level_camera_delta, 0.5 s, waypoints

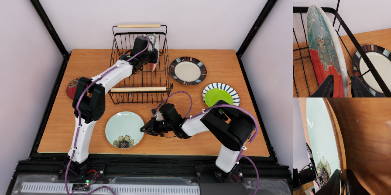R -28 828 318, -84 54 5, 54 84 -4, 6. L 34 668 685, 46 49 74, 89 -23 -40, 19. Camera 851, -1 85 52, 100 1 0

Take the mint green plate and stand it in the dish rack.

R492456502500501502494 L489501478494501502501
